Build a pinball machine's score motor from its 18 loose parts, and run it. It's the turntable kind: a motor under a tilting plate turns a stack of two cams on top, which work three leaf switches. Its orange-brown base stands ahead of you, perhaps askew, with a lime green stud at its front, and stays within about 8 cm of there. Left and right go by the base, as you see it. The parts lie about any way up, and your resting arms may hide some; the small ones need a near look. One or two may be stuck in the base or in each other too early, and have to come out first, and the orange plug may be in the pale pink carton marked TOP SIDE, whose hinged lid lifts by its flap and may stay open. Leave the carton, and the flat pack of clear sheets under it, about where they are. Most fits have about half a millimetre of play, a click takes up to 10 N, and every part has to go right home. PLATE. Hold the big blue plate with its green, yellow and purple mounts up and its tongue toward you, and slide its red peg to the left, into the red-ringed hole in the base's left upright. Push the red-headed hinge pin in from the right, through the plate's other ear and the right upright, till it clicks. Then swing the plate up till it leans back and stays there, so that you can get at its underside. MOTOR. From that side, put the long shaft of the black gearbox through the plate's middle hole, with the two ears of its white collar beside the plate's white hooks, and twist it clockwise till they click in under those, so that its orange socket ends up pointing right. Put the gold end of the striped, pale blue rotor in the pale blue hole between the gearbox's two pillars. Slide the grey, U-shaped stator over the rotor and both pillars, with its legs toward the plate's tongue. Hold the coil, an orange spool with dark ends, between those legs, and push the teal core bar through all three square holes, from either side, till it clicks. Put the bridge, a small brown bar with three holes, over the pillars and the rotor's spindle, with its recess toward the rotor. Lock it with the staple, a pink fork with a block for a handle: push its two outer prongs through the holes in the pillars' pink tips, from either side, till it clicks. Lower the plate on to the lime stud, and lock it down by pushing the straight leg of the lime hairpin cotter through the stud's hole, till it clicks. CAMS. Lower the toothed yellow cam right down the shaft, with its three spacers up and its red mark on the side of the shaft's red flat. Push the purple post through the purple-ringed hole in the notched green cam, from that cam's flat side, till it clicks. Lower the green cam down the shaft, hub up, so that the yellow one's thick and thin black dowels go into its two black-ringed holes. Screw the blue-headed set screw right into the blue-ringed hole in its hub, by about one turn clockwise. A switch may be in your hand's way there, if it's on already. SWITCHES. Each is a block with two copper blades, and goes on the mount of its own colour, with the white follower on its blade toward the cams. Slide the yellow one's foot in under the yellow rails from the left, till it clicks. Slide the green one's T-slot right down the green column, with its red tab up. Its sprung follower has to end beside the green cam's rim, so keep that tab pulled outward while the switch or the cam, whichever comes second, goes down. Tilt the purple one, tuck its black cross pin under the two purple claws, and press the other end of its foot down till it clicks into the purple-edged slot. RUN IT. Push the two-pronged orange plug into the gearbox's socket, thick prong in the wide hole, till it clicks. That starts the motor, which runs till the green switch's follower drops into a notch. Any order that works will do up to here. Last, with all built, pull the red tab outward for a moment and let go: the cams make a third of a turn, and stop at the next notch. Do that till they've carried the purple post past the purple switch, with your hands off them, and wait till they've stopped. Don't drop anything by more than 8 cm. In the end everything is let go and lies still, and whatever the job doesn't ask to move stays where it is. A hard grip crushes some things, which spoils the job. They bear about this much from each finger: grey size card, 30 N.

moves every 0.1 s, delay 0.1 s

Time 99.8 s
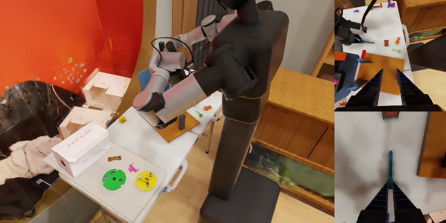C543 R514736548515598486428500430014e561631542 L526692487533587538575500434041e489639400

R499500500500500500487
R499500500500500500487
hold
hold
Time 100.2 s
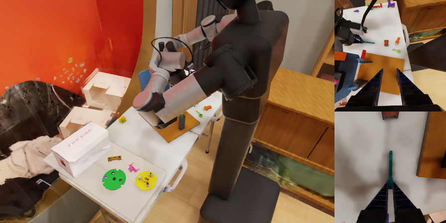C543 R514736548515598486428501430014e561631542 L526692487533587538575500434041e489639400

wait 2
R500491500 L506510509
R500482500 L512521518
R501461506499494501490 L522534530
R504446509498488502490 L526542538499500498500
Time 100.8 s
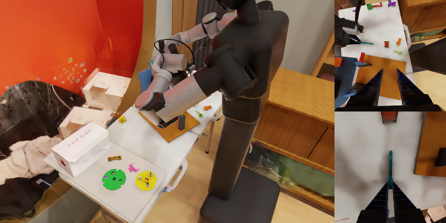C543 R514731548515598485429500429014e563627546 L529698492532587538575501434041e492643405

R504441504494473506490 L527548539
R505445493491459508490 L522550539
R505455489491456510490 L517545532
R504461488491456511490 L513538527500500501500
